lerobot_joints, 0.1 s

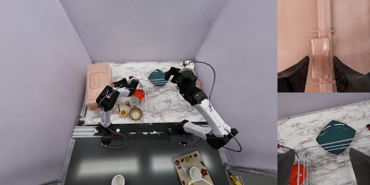R joints 31 57 70 -25 26 21, 310 -192 363, 97 8 -21, 2 -96 -27, 90. L joints -35 112 59 6 -80 38, 390 253 121, 65 75 -12, 0 -16 -99, 43. Camera -167 41 950, 49 0 -87, -1 -100 0
{"right_j1.pos": 30.9, "right_j2.pos": 57.4, "right_j3.pos": 70.2, "right_j4.pos": -25.4, "right_j5.pos": 26.1, "right_j6.pos": 20.8, "right_grip.pos": 100, "left_j1.pos": -34.5, "left_j2.pos": 111.6, "left_j3.pos": 58.8, "left_j4.pos": 6.4, "left_j5.pos": -79.6, "left_j6.pos": 37.8, "left_grip.pos": 47}

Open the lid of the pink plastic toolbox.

{"right_j1.pos": 30.9, "right_j2.pos": 57.4, "right_j3.pos": 70.2, "right_j4.pos": -25.4, "right_j5.pos": 26.1, "right_j6.pos": 20.8, "right_grip.pos": 100, "left_j1.pos": -34.0, "left_j2.pos": 111.2, "left_j3.pos": 58.2, "left_j4.pos": 8.1, "left_j5.pos": -79.6, "left_j6.pos": 39.0, "left_grip.pos": 46}
